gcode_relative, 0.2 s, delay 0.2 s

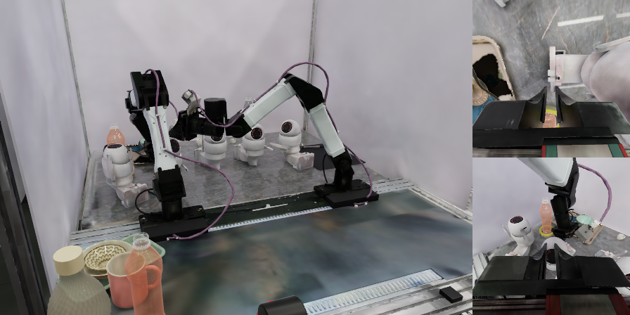R 231 253 219, 73 69 -1, 69 -73 1, 16. L 373 299 61, -4 -47 -88, -100 9 0, 18. Camera -951 423 584, 88 -30 -37, -32 -95 0

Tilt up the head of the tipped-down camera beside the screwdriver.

T1 G91 G1 X7.9 Y5.9 Z-2.5 A0.0 B0.0 C0.0 S15.8
T2 G91 G1 X0.0 Y0.0 Z0.6 A0.2 B-0.1 C-0.2 S1.0
